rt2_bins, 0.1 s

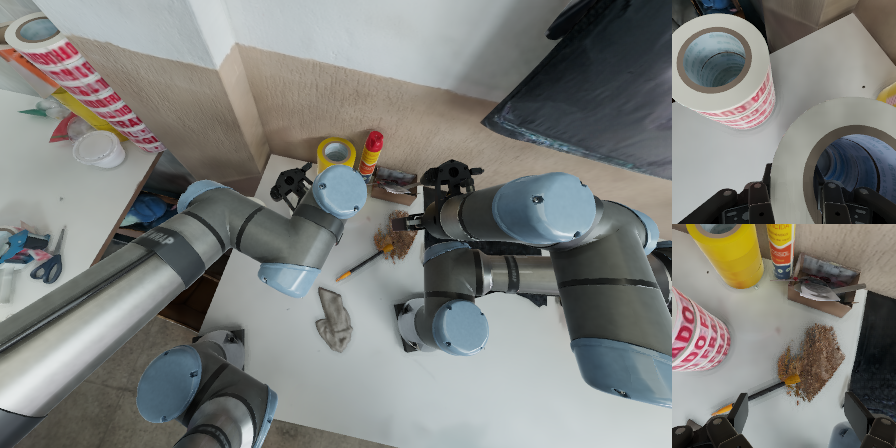R 249 -247 270, 34 0 -94, 0 -100 0, 87. L 314 26 199, 27 22 -94, 64 -77 0, 38. Camera 77 7 751, 37 -12 -92, -15 -99 7

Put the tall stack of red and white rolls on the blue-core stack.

0 128 128 128 128 128 128 1 128 128 128 128 129 128 98
